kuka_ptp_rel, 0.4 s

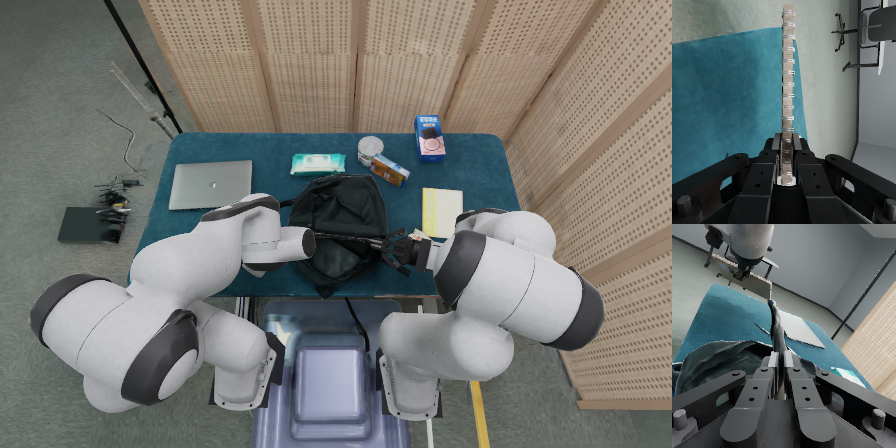R joints -11 -8 -14 -170 79 99 125, 306 -132 190, 29 94 -17, 87 -18 45, 5. L joints -18 -25 -7 -173 60 113 83, 282 320 180, 18 83 -53, 16 51 85, 8. Camera -128 -40 1134, 46 3 -89, 5 -100 -1

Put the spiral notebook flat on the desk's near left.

R: PTP_REL {A1 -0.56, A2 3.01, A3 -0.87, A4 -1.13, A5 0.24, A6 -0.91, A7 -11.55}
R: GRIP(0.0)
L: PTP_REL {A1 4.59, A2 10.98, A3 2.36, A4 3.56, A5 8.69, A6 -1.16, A7 -7.83}
L: GRIP(0.1)
